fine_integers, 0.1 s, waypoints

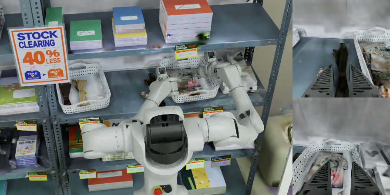R 542 -344 107, 84 9 -53, 11 -99 0, 67. L 493 -102 50, 79 7 -60, 9 -100 0, 48. Base. Camera -1324 209 1451, 77 -11 -62, -14 -99 0
54211,-34420,10657,-26978,-1530,-14968,6684,49310,-10195,4960,-27745,-1163,-13798,4840,0,0,0

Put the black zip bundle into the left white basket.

54225,-34407,10654,-26981,-1562,-15062,6828,49280,-10389,4677,-27659,-1285,-13840,4988,-110,79,0
